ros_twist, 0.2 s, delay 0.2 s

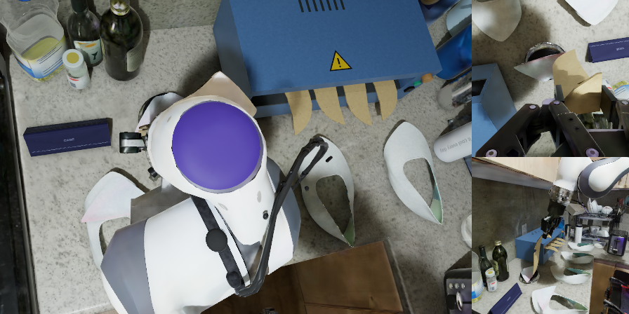R 504 155 321, 31 4 -95, -2 100 3, 41. Camera 301 203 953, 27 -23 -94, -6 -97 22

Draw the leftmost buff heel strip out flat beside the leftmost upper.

twist: {linear: {x: -0.035, y: 0.141, z: -0.003}, angular: {x: -0.01, y: 0.02, z: 0.02}}
gripper: {position: 0.001}
